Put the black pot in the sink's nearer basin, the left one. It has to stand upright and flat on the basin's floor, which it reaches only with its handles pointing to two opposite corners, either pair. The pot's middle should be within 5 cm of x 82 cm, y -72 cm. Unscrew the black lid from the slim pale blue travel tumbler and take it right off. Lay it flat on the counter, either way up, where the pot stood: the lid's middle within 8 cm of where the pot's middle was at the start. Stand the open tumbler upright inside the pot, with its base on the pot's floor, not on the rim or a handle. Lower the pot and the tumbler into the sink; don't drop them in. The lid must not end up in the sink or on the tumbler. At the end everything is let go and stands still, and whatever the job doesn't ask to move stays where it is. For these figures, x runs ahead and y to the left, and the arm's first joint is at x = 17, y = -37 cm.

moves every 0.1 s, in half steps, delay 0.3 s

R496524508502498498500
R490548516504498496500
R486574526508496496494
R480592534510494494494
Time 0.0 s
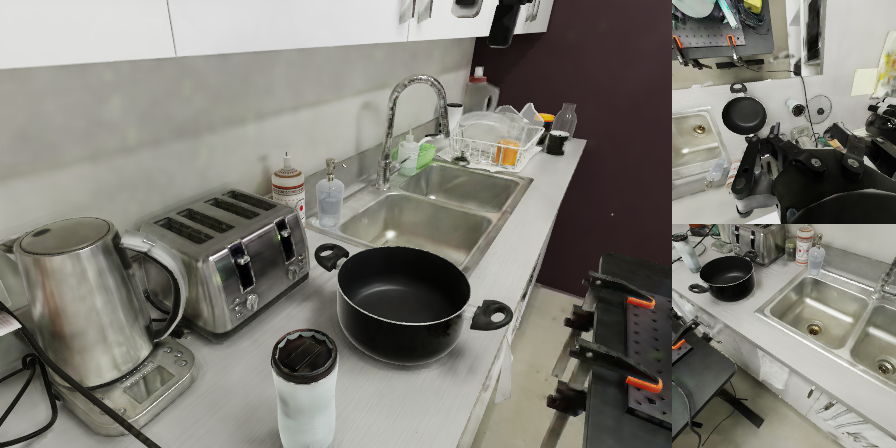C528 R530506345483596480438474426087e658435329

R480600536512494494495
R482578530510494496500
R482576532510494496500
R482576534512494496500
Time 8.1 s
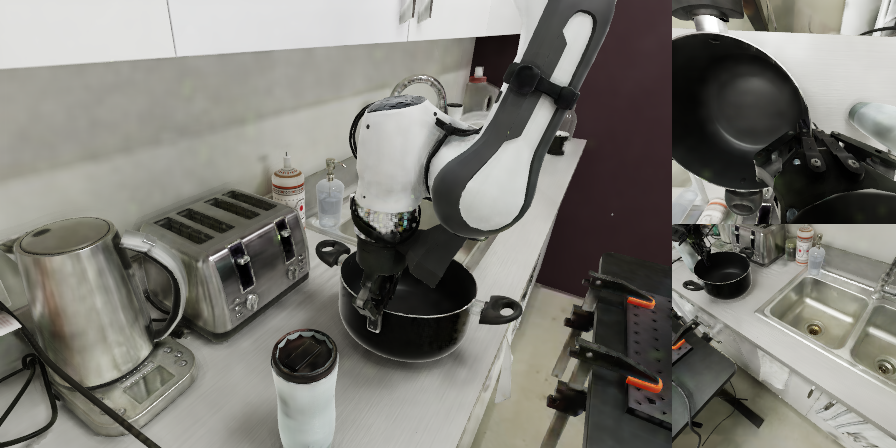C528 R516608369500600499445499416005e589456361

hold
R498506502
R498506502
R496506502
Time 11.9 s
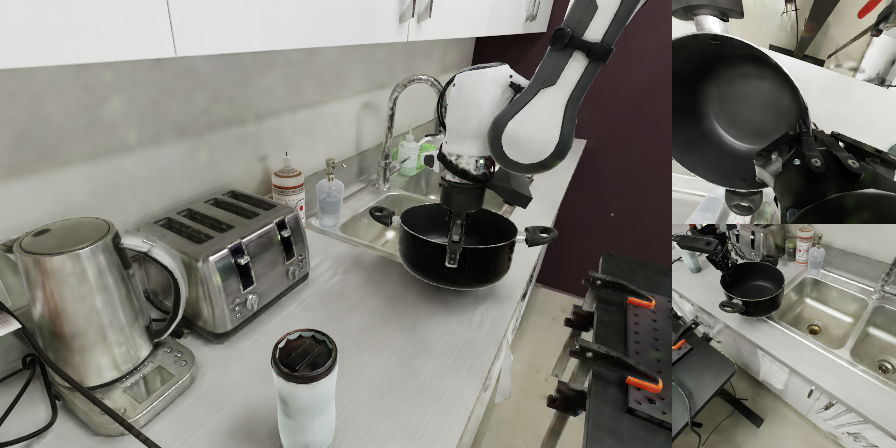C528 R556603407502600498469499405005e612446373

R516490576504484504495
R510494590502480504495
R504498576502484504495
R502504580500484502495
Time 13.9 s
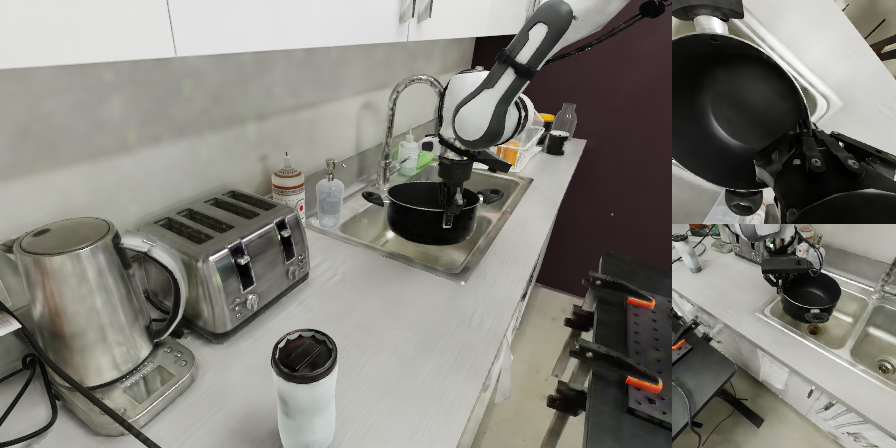C528 R568612462500600498509498400005e618465400

R496576548504490500495
R498588546504490498495
R496574540504492500495
R494580534506494500495
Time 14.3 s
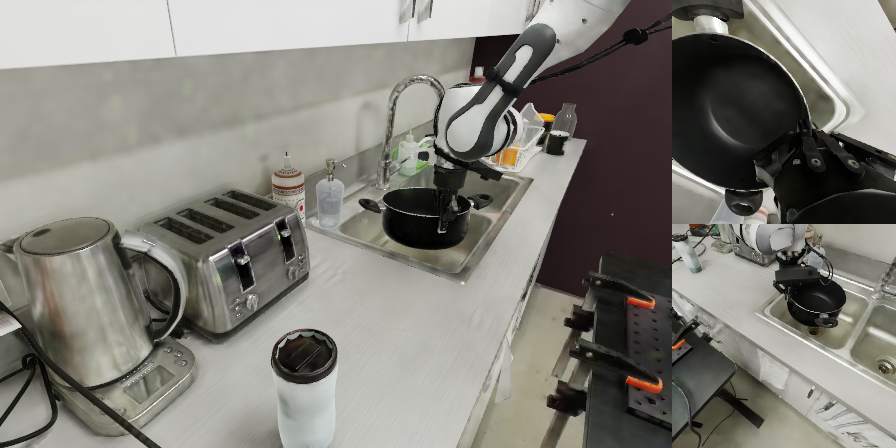C528 R568621469500600498514498401005e618473406

R492586530506496500495
R492594528508496500495
R492578526508496500495
R490582524508496500495
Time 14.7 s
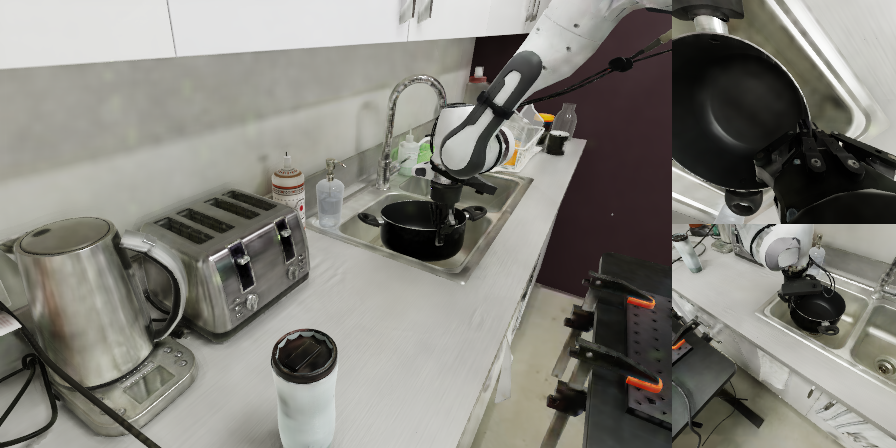C528 R569632472500600496517496401005e616483411

R490580522508496500495
R490576520510496500495
R490566518510496500495
R490556516510496500495
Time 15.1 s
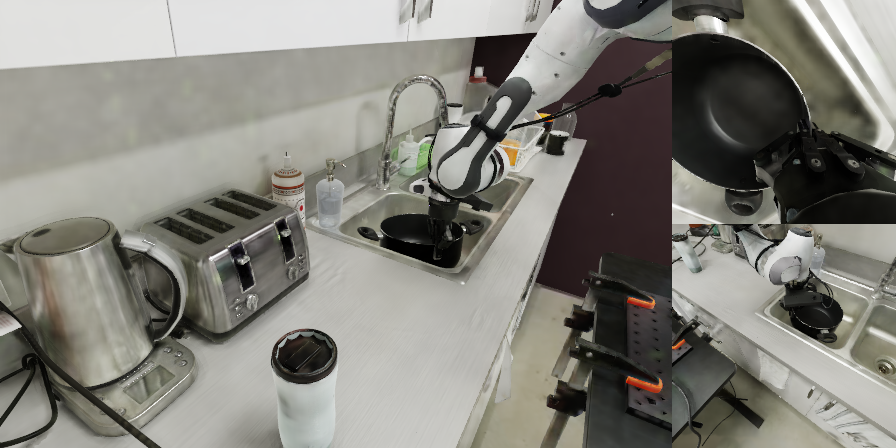C528 R569644473500600495517495402005e615493414

R490546516510496500495
R492538516510496500495
R494534516508496500495
R494524514508496498495
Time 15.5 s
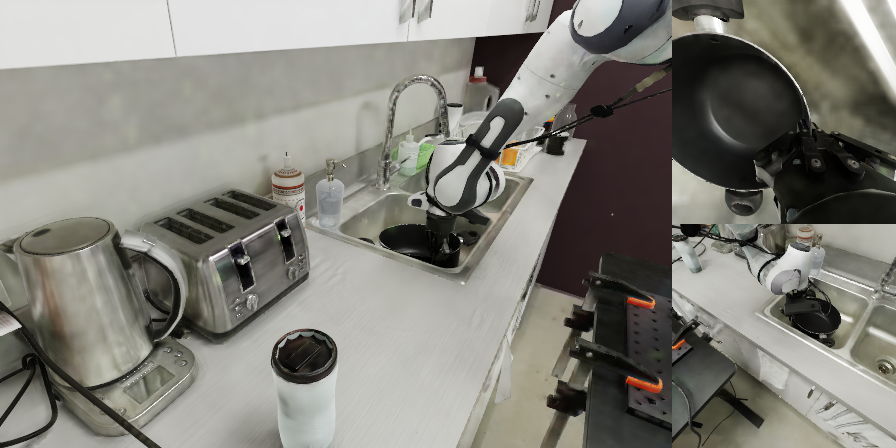C528 R569652473500600495517495402005e614500416

R496522512508496498495
R496526508508496498495
R498530504506496498495
R498534502506496498495
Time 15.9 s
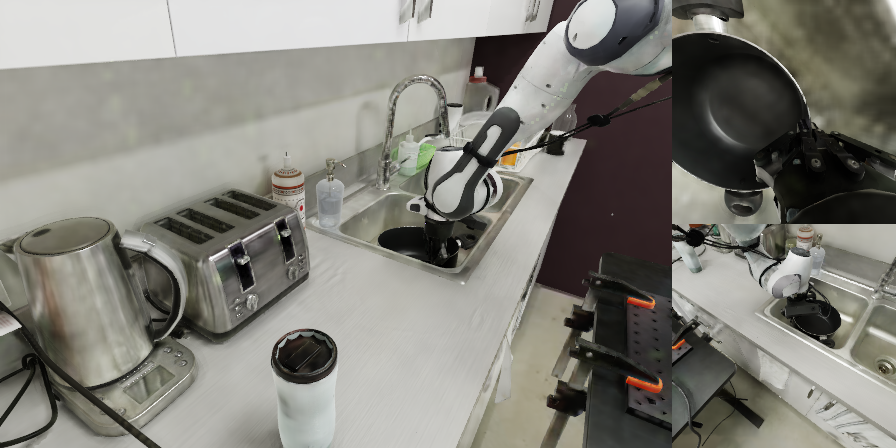C528 R568655475499600496517497401005e613504416

R500532502506496498496
R500528502506496498496
R500524502506496498496
R502522498506496498496
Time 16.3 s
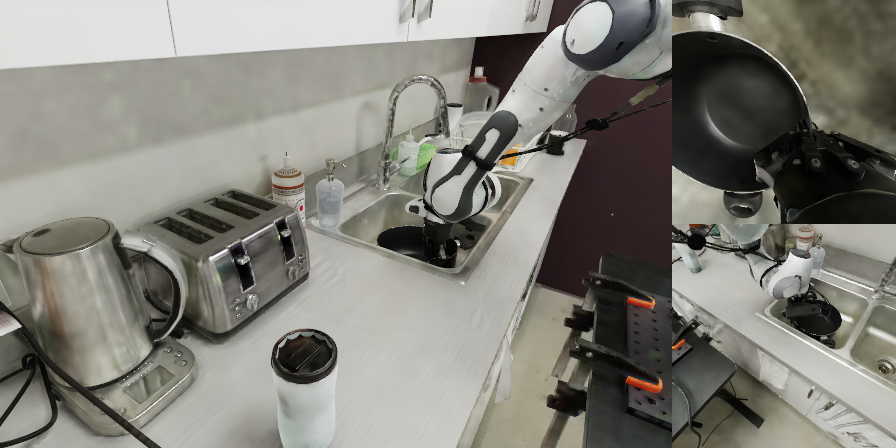C528 R568657475499600497517497401005e613505416

R502522496506496498496
R502520496506496498496
R502520496504496498496
R500518494
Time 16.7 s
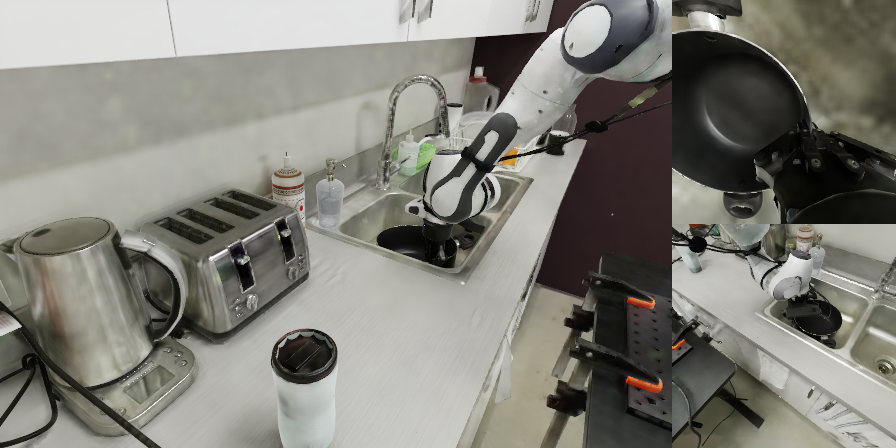C528 R567658476499600497517497401005e613506416

R500514494
R500510492
R500508492
R500506492
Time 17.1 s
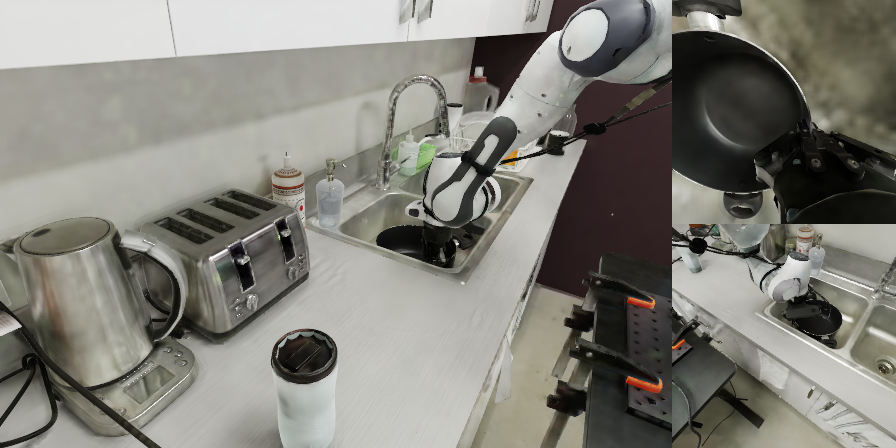C528 R568659476499600500519500402005e612507416

R500504494
R500502494
R500502494
R500502494
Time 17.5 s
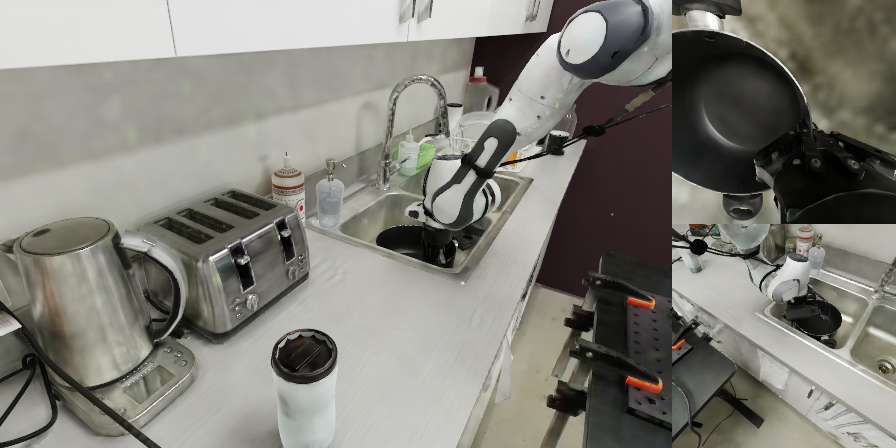C528 R567660476500600500519500402005e612508416

R502502494
R502502494
R502502494
R502502494
R502502494
R502502494
R502502496498500498526
R502502496498500498526
R502502498500500500524
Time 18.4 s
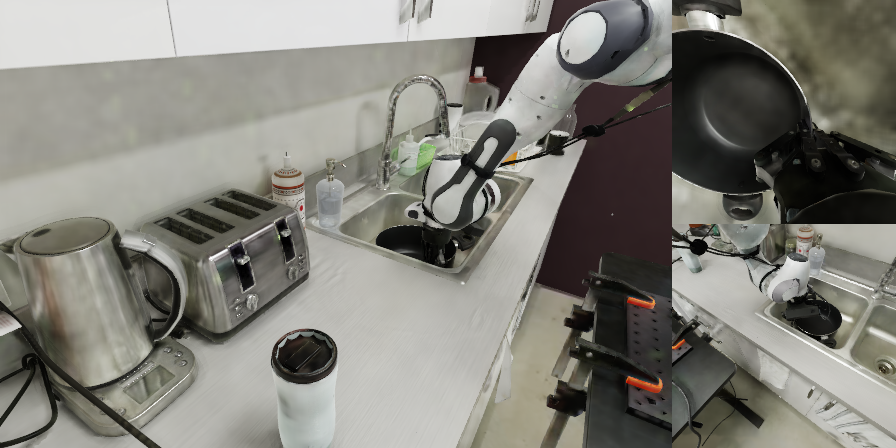C528 R567660476500600500519500402005e612508416

R500496508502502502514
R500492514
R498488518
R500490514
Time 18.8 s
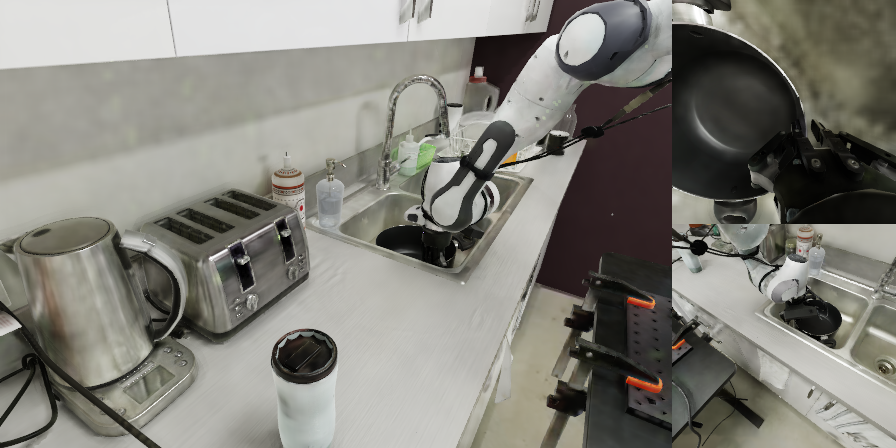C528 R568662473501600497519497402031e611508416

R502492510
R502494506
R502496502
R500496498
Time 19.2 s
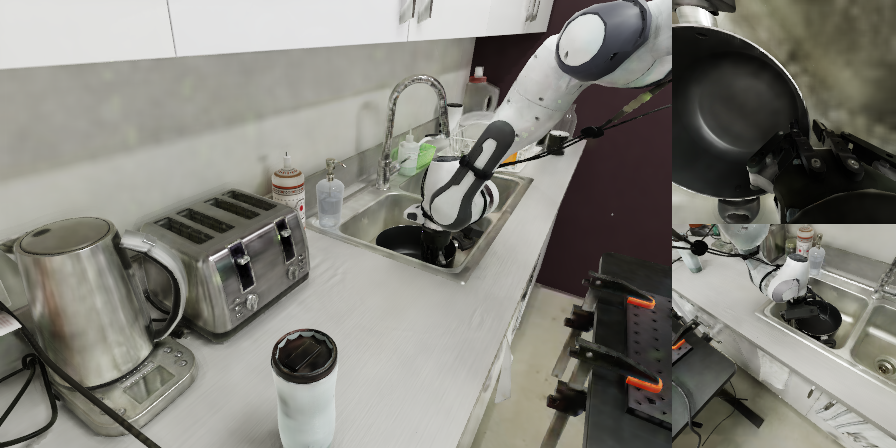C528 R567661475501600498518498402031e611508416

R498496496
R500472494
R500446494
R498400490
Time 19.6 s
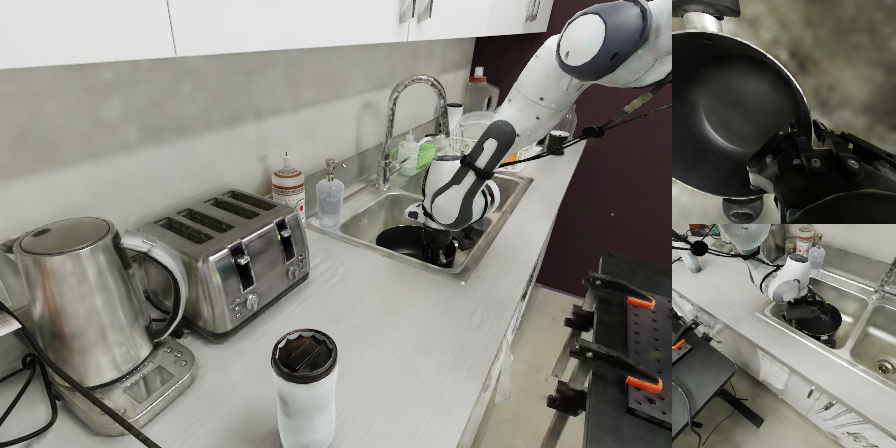C528 R568661476500600499518499402031e612508416

R498362484
R490342458
R486334432496502498500
R476348398494504496500
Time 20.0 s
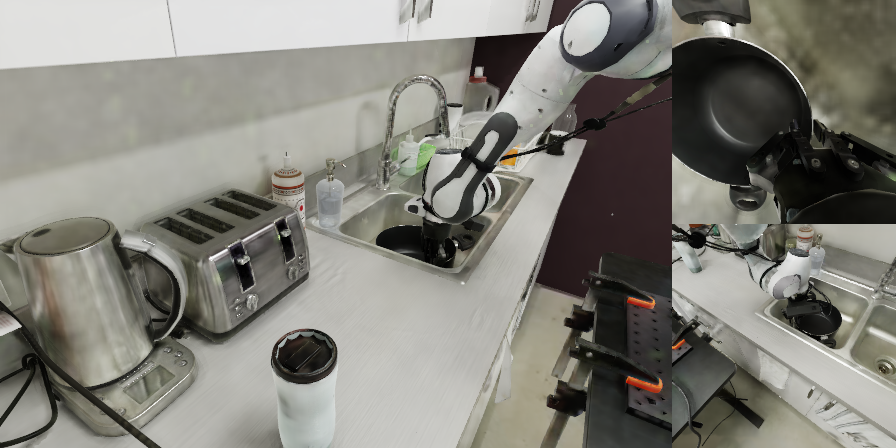C528 R566652478499600501518501402031e612500414

R486396408492504496500
R482408394492506494500
R474418384494508496500
R460416370494512496500
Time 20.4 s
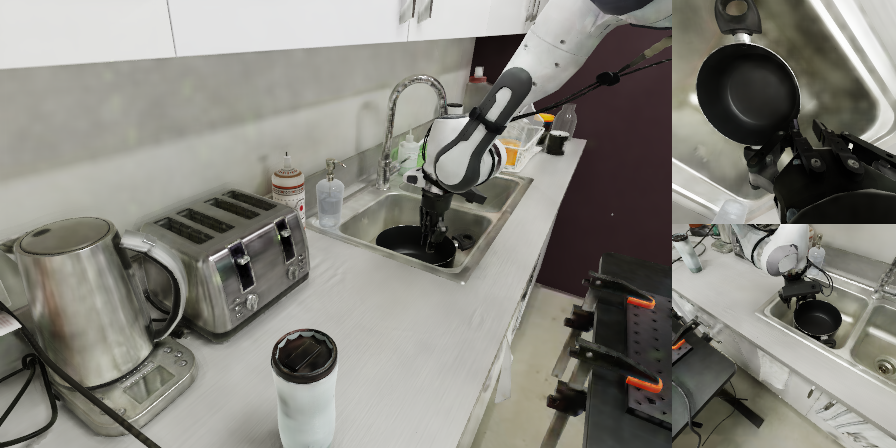C528 R562633472498600502518503402031e613485410

R456420374496512496512
R458424386498512498512
R464434400498512498510
R478450428498510498500
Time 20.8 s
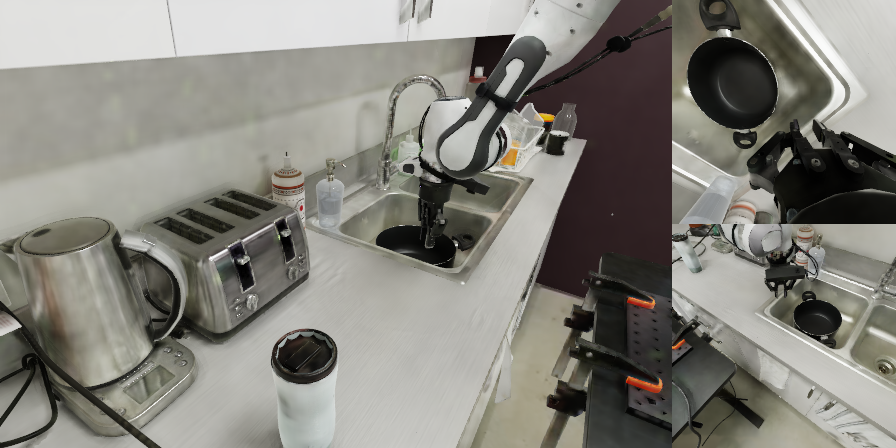C528 R555621455499600500514500401033e611471401

R478456432498510500508
R474458430498512500508
R466456420498514500506
R470460432498512500500
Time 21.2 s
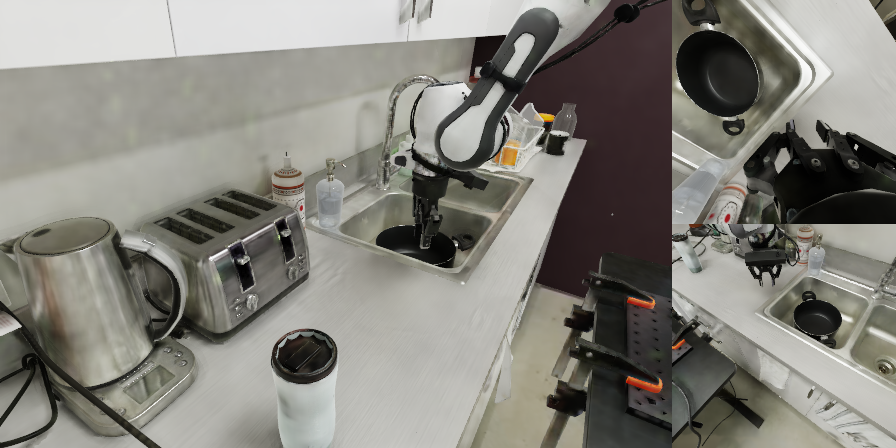C528 R549613443500600500510500401045e608462393

R466458428500512500508
R466458426500514498508
R462456420498514498506
R468462432498512498500
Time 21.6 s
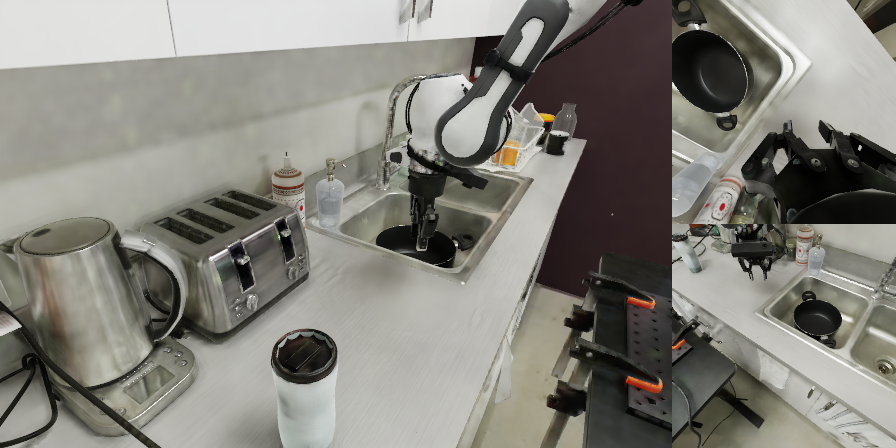C528 R545608433499600500505500400053e607458387

R468460430498512498508
R470460428498514498508
R466458420498516498506
R472464430498514496500
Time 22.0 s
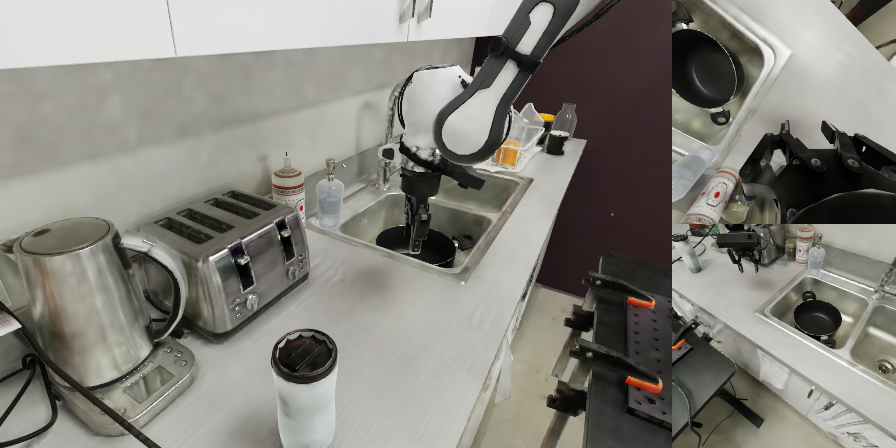C528 R539604424499600500500500400060e606455382

R470462428498514496508
R468462424498514496508
R464460418496516496506
R470466430496512496500
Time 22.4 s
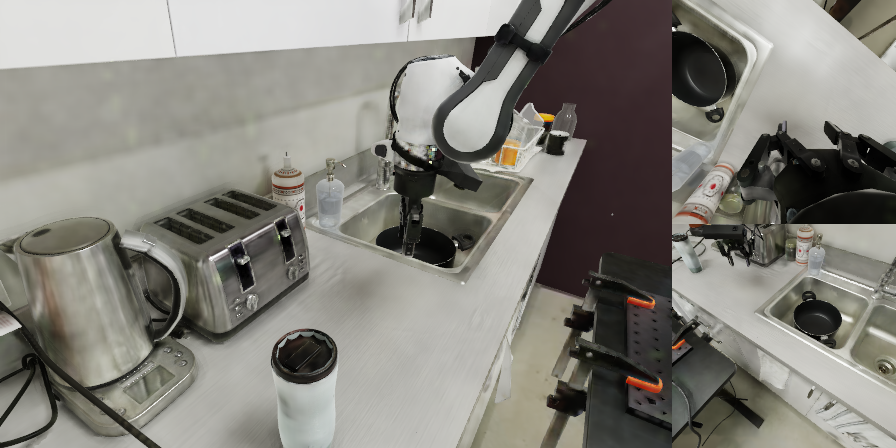C528 R533600413499600501493501400069e605451375

R470464428496512496508
R468464426498514496508
R464464418498516496506
R470468430498512496500
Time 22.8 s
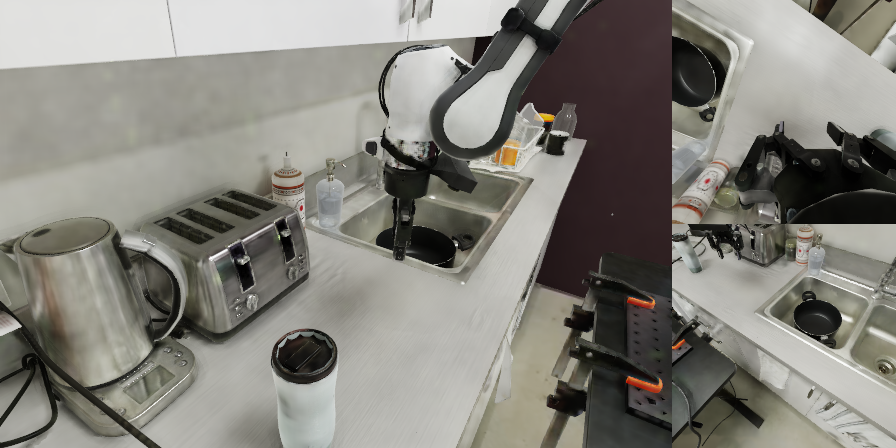C528 R528596404499600500488500401076e604449371

R468468426498512496505
R466468426498514498505
R462466418498514498505
R468470430496512496500
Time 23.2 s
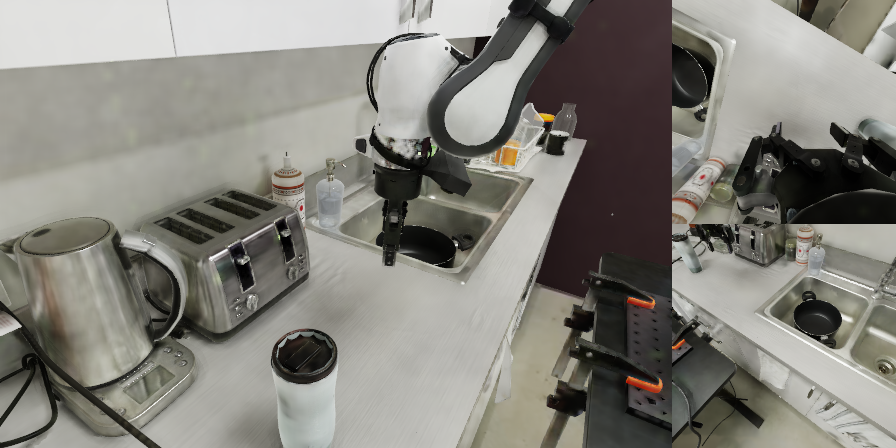C528 R523593394499600501482500402083e603448366

R466470428496512496500
R460470426498512496500
R454468420498514496500
R460474432498510496500
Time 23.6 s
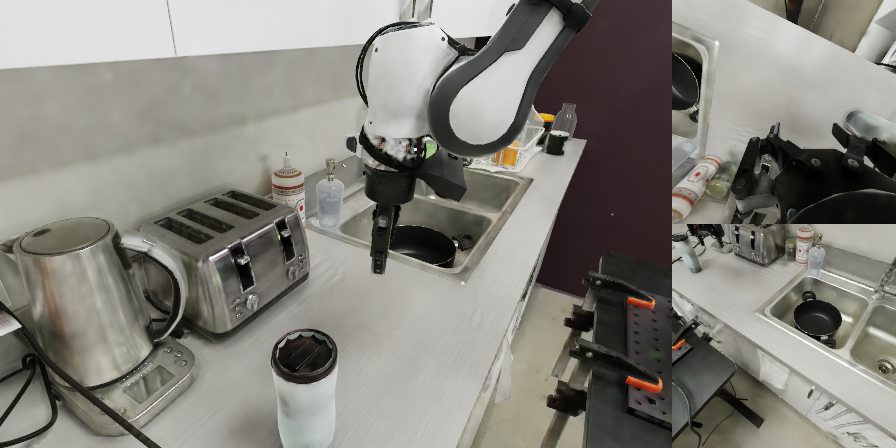C528 R518589382498600500476500403088e603446361

R458474428498510496500
R456474428498510496500
R452474420498512496500
R458478432498510496500
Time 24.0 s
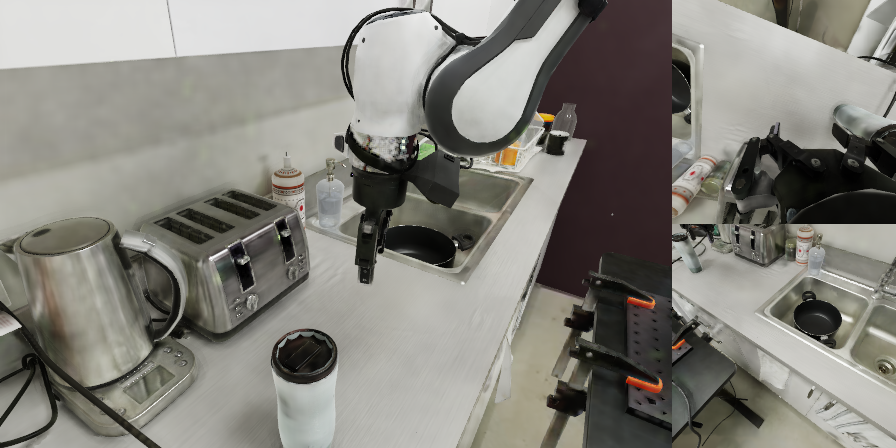C528 R512586372498600500471500404088e602446357

R456480428498510496500
R454484426498510494500
R450484418498510494500
R454490430498508494500
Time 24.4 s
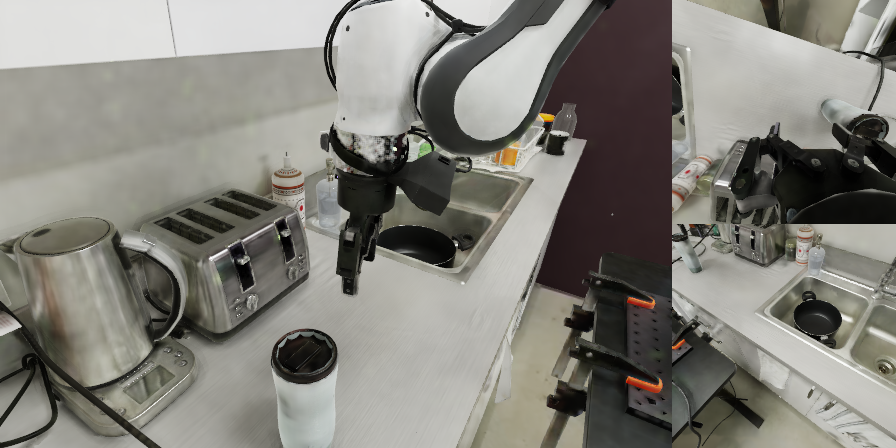C528 R507584363498600500467500406088e601446354

R452496428498508496500
R454502432498506496500
R454506434498506494500
R458506440498504494500
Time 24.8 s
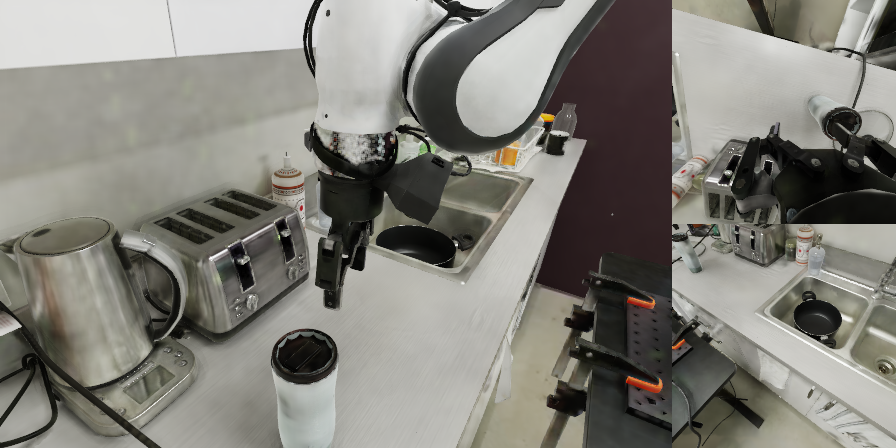C528 R502581352498600500463500407088e599446351

R462506450500504494500
R466508460500504494500
R470508468
R474510474
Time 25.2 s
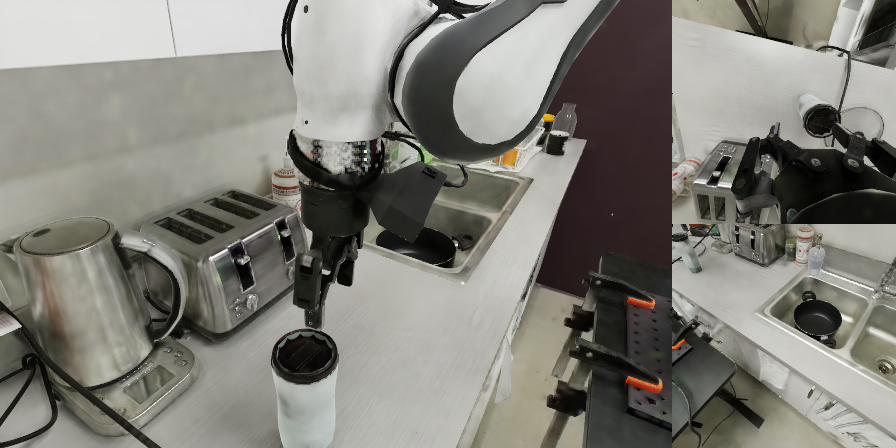C528 R498580343498600499460499408088e596448349

R476510476
R478510478
R480510478
R480508478
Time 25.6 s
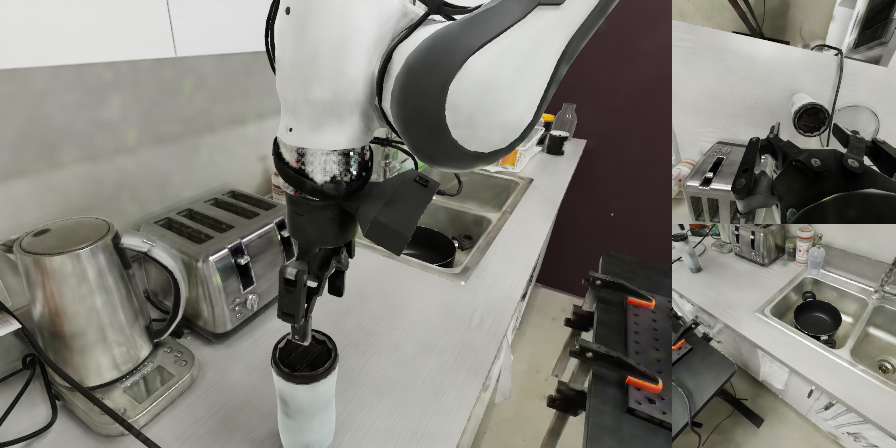C528 R494581338498600499459498409088e593450348

R484508482
R486506488
R488504492
R490504494
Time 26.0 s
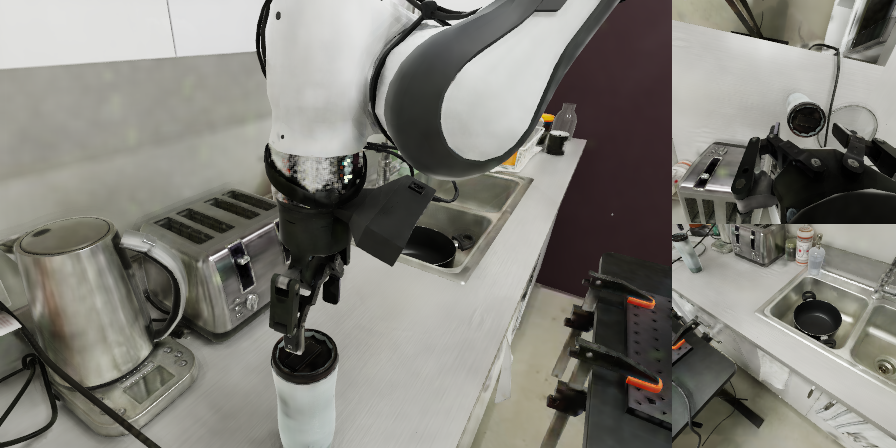C528 R493582336498600499459498409088e592451348

R490504494
R490504494
R490504494
R492504496
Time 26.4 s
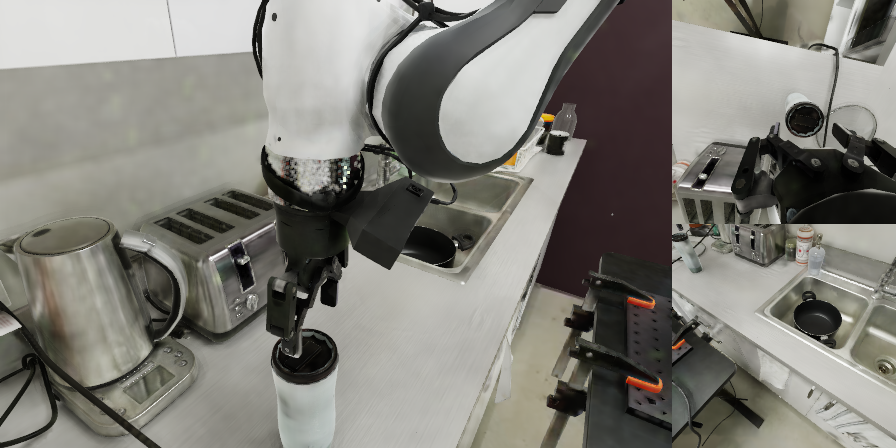C528 R493582335499600499459499409088e591451348

R496502498
hold
hold
hold
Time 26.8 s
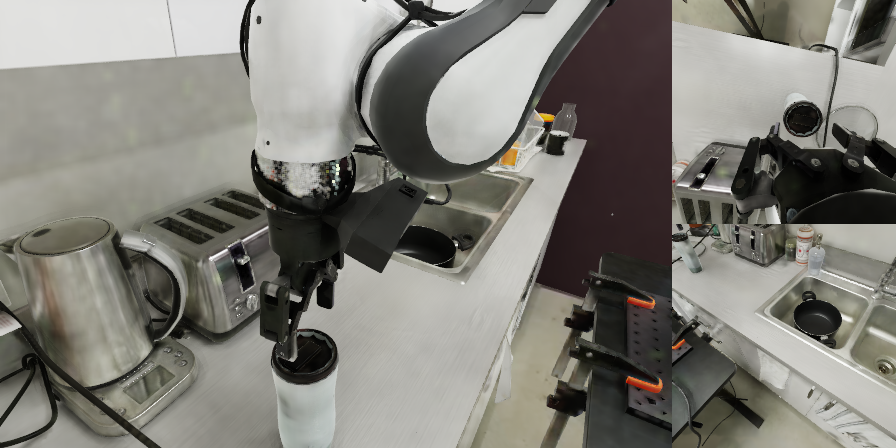C528 R492582335500600499459500409088e590452348

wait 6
R498510502
R494522502
R494524502
R492526502
R490528500
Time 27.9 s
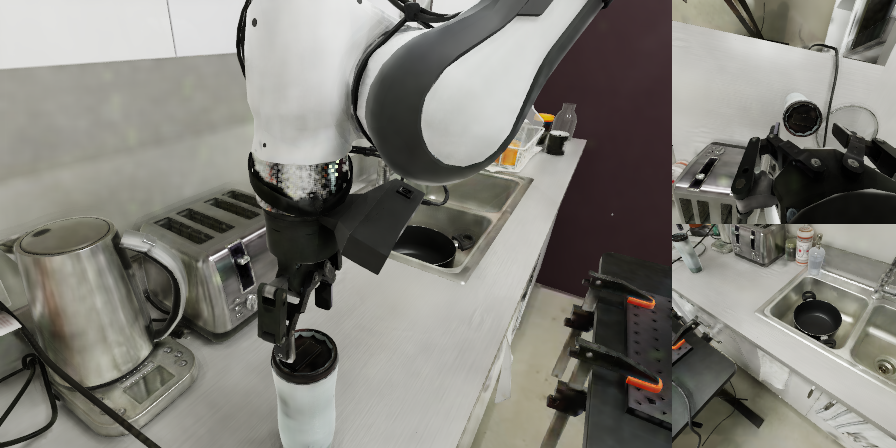C528 R491583335501600500459500409088e589453348

R488532500
R486526500
R484528500
R484526498
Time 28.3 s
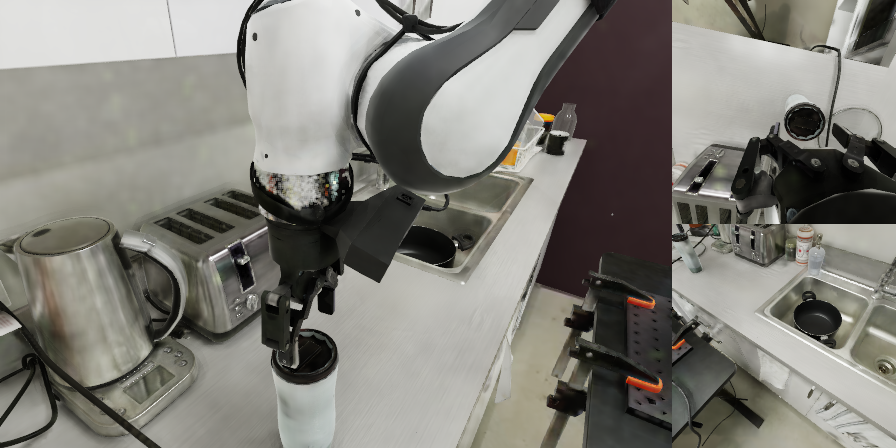C528 R492585335502600500459501409088e588454348

R482528498
R482530498
R482530498
R484526500
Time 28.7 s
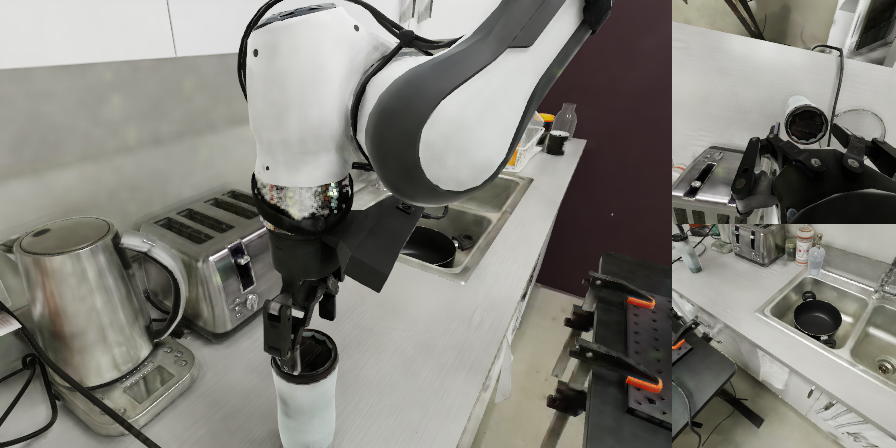C528 R493588335502600500459501409088e587455348

R484520500
R484516500500502506500
R484512498500502506500
R484510498
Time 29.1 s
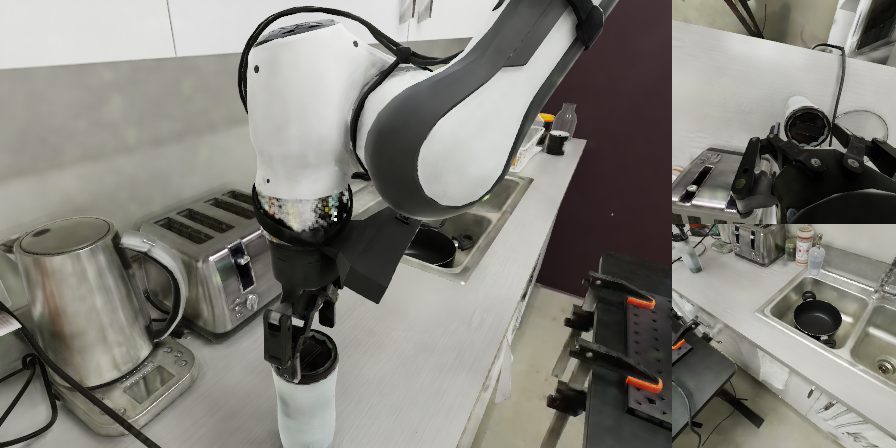C528 R493591335502600500459501409088e586456348

R486510498
R486510500
R488510500
R492508500
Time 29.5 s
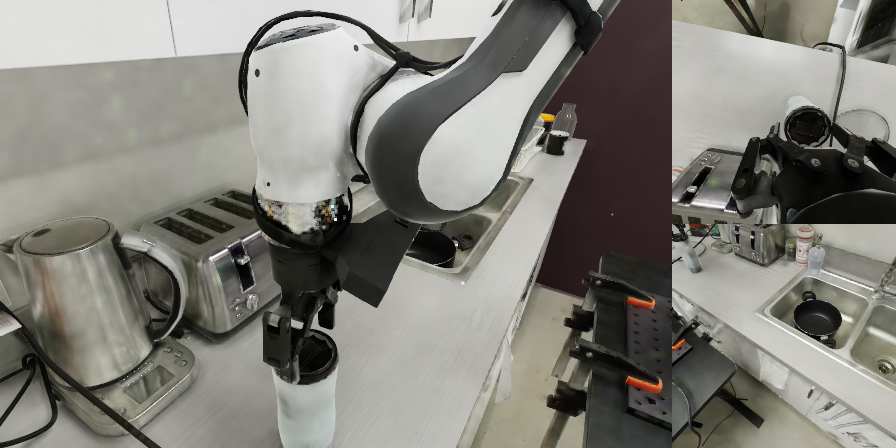C528 R492591335502600500458501409088e586456348

R494504500
hold
hold
hold
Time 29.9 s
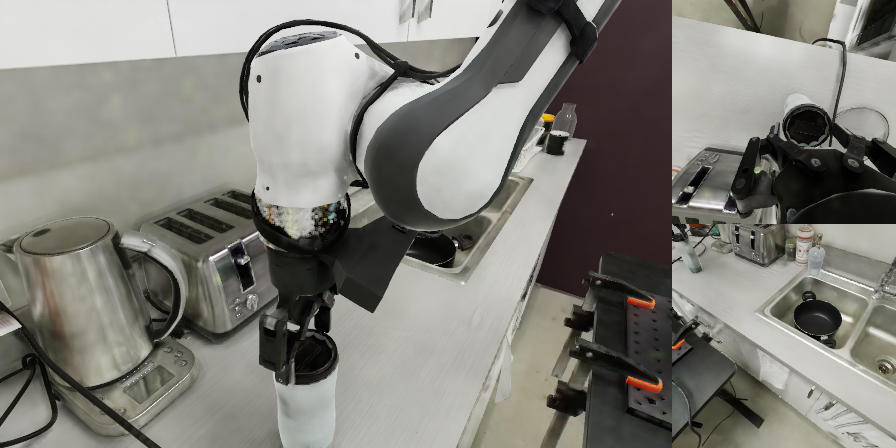C528 R491592335500600500458500409088e585457348

hold
hold
hold
R504496498
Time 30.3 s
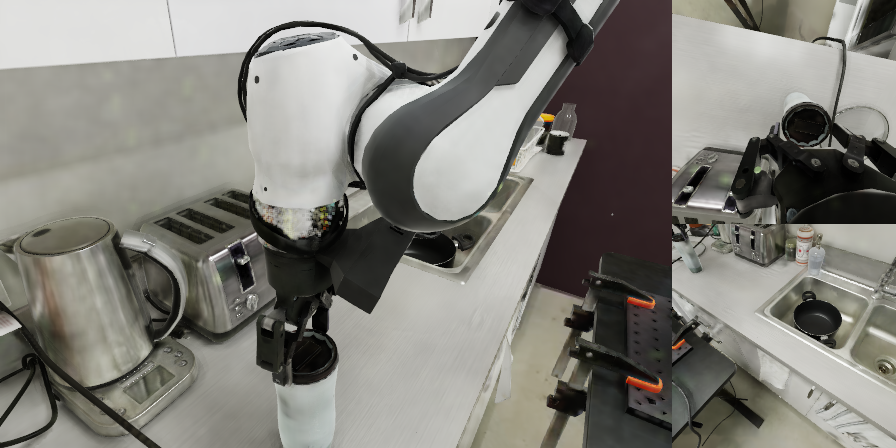C528 R490592335500600500458500409088e585457348

R506494498
R506494498500500500460
R506494498500500500460
R506494500500500500460
R506494500500500500460
R506494500500500500460
R506494500500500500460
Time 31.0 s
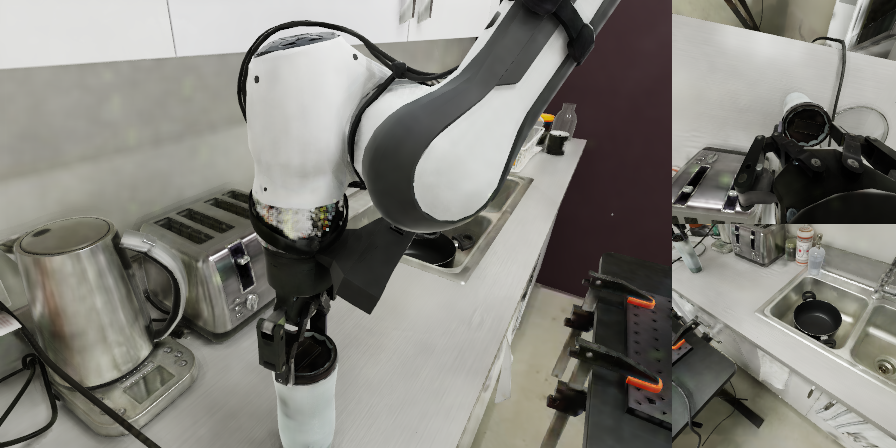C528 R490592335500600500458500409077e585457348

R506494500
R506494500
R506494500
R506494500
R506480500
R504466500
R502454500
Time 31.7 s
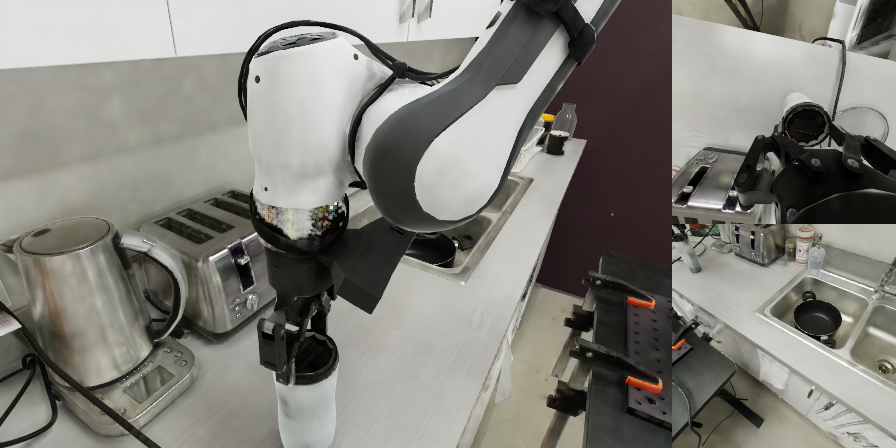C528 R491592335500600500458500409077e585457348

R502448498
R506460498
R506474496
R508488494496500496490
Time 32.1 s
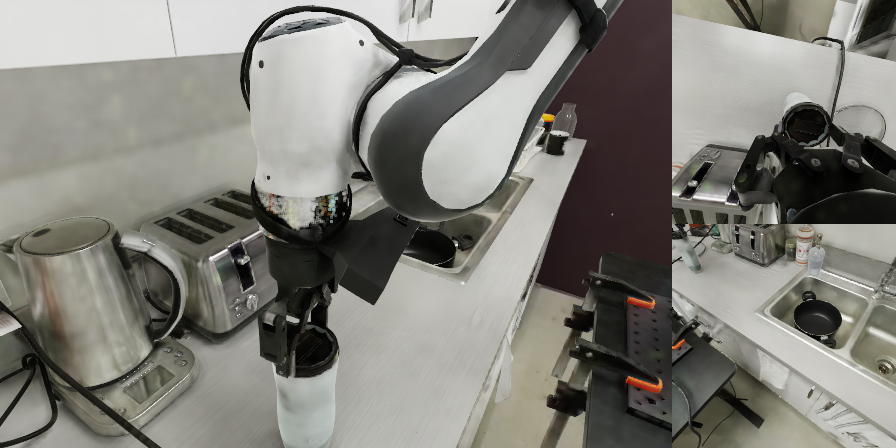C528 R490589335498600501459500409077e587455348

R508496494496500494490
R506498494496500494490
R504498494496500496490
R500496496
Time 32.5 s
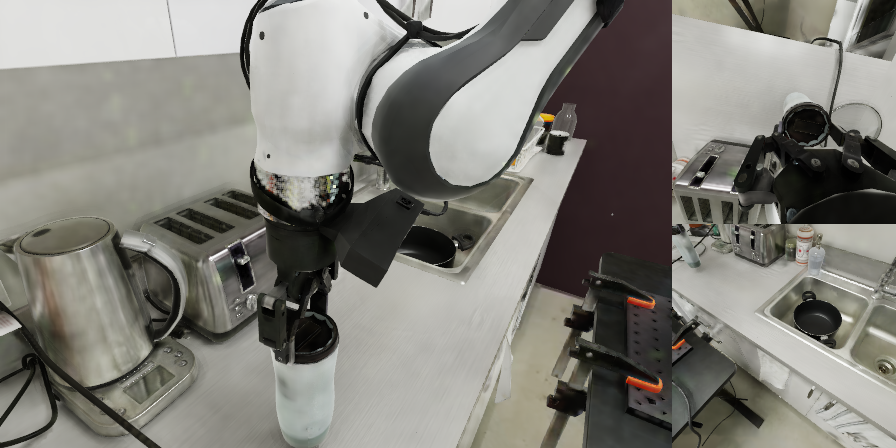C528 R490585335498600502459501409077e589453347

R498496498
R496496502
R496496502
R496498502
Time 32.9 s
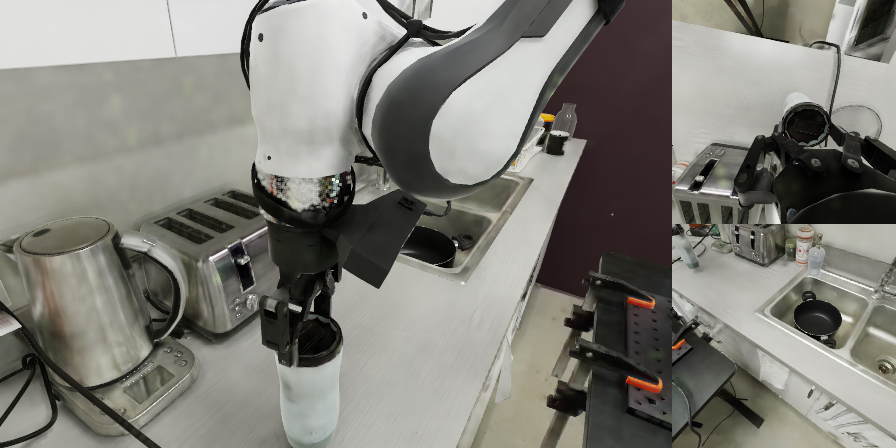C528 R491585334500600500458500409077e589453347

hold
hold
hold
hold
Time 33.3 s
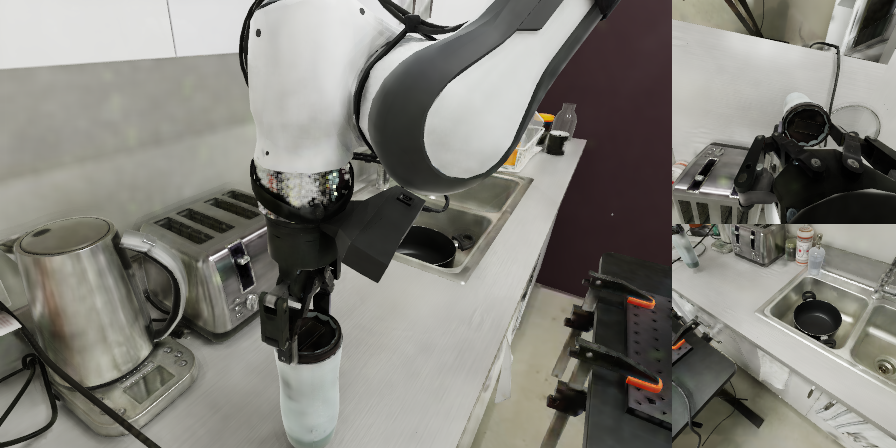C528 R491584335500600500459500409077e589453348

R508496520
R518490542500502500490
R538480562500504500490
R556474572500506500490
R572468574500508500490
R564472552500506500490
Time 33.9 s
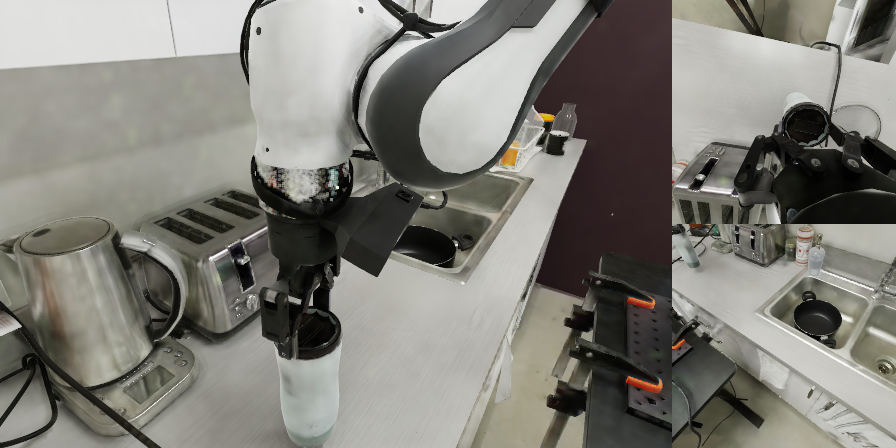C528 R492584339500600499458499409077e591452349

R572470540502508502490
R582470530502508502490
R592468530502510502490
R576472524502508504490
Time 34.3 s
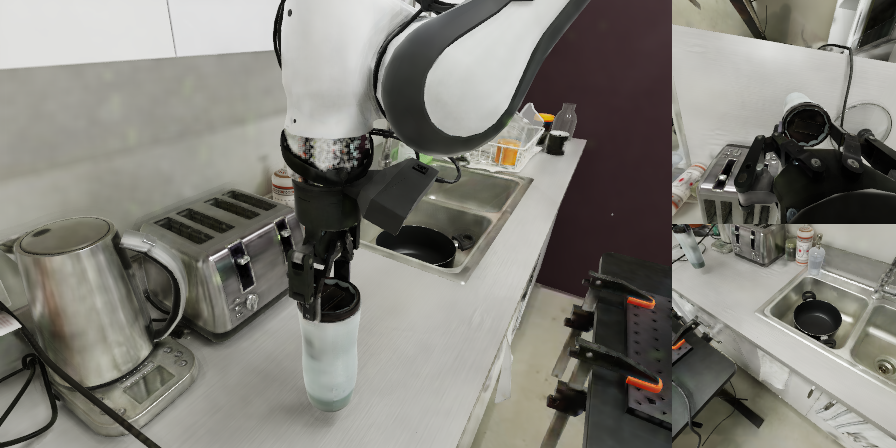C528 R499580348501600499455499411077e597448350

R580470522502510506490
R586468518502510506490
R594468518502512506490
R576472514502510506490
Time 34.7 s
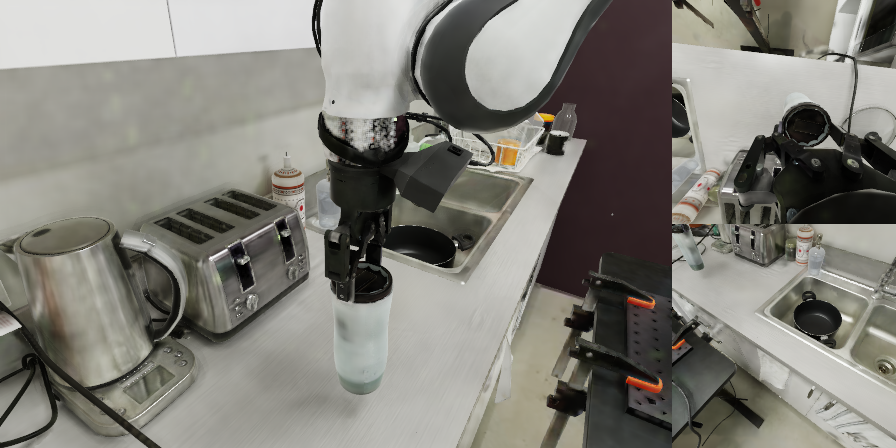C528 R510576352503600499451500413077e605442349

R578472514502510508490
R582470512502512508490
R592470514504514508490
R574474514504510508490
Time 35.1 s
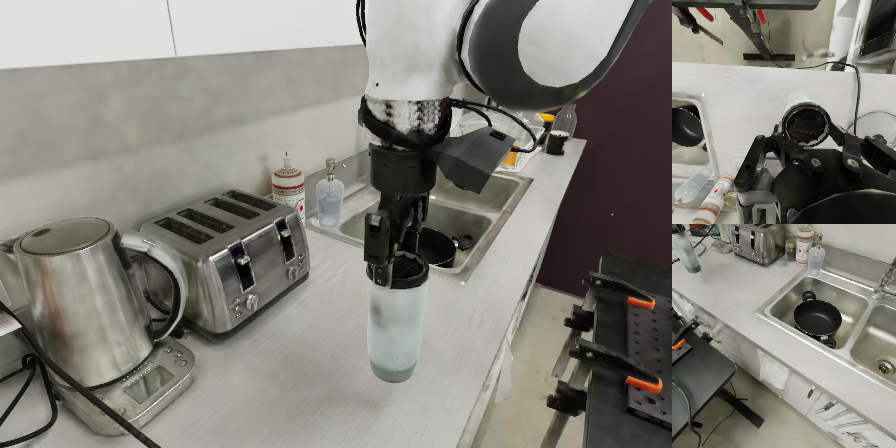C528 R520573353503600498447500415077e614438346

R578472516504512508490
R582470516504512508490
R592468520504514508490
R576472518504512508490
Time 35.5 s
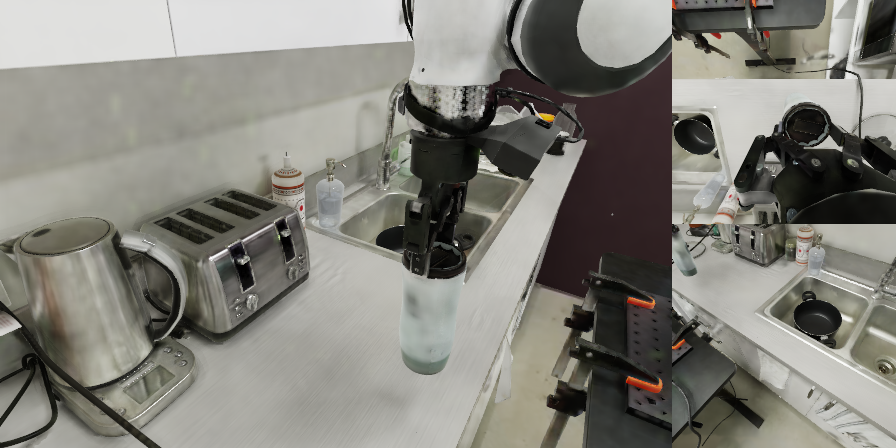C528 R533569354503600498442501419077e626435342

R580472522504512506490
R584472524502514506490
R594470526502516504490
R576474524502512504490
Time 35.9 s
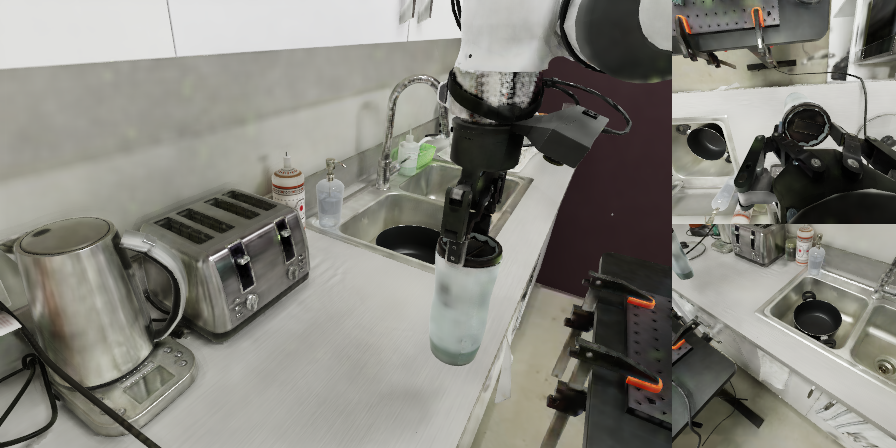C528 R542567355502600499438500422077e636433337

R578474528502514506490
R580476534502514506490
R588476540502516506490
R570480534502514506490
